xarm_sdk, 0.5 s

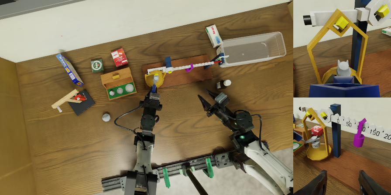R 352 -125 194, 87 45 -23, 46 -89 0, 37. L 428 83 152, 90 -39 -20, -40 -92 -1, 14. Camera 330 135 935, 9 -1 -100, -22 -97 -1
right.set_servo_cartesian([351.7, -125.4, 194.2, 179.0, -76.9, 28.4])
right.set_gripper_position(329)
left.set_servo_cartesian([427.8, 82.9, 152.3, -176.1, -78.6, -27.3])
left.set_gripper_position(124)

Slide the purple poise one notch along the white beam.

right.set_servo_cartesian([351.6, -125.4, 194.4, 179.0, -76.9, 28.5])
right.set_gripper_position(328)
left.set_servo_cartesian([442.0, 80.4, 130.1, -179.0, -75.2, -22.8])
left.set_gripper_position(0)
